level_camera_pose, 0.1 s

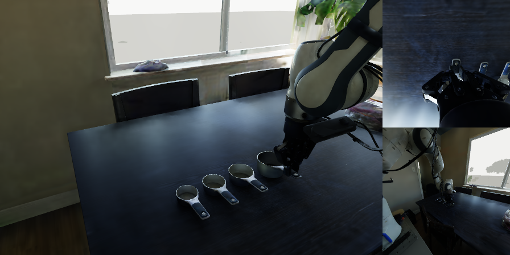R 280 426 586, 0 100 -2, -89 -1 -45, 25. Camera 486, 0 45 89, 100 0 0
R570607397500600498411499455025

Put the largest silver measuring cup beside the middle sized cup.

R569609400500600500412500453000
